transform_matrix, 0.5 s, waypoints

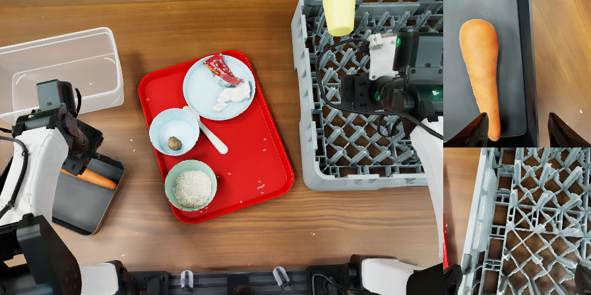R 373 -261 214, 55 5 -84, 10 -100 0, 83. L 291 331 92, 12 14 -98, 87 -49 3, 46. Camera 40 23 891, 30 0 -95, -3 -100 -1
right matrix: 0.832 0.096 0.546 0.373 0.080 -0.995 0.053 -0.261 0.548 -0.001 -0.836 0.214; gripper: 0.083
left matrix: 0.475 0.872 0.116 0.291 0.861 -0.488 0.143 0.331 0.182 0.032 -0.983 0.092; gripper: 0.046

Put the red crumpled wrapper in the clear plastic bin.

right matrix: 0.825 0.097 0.557 0.374 0.082 -0.995 0.053 -0.261 0.560 0.002 -0.829 0.218; gripper: 0.084
left matrix: 0.617 0.762 0.196 0.379 0.696 -0.645 0.315 0.193 0.367 -0.058 -0.928 0.101; gripper: 0.047
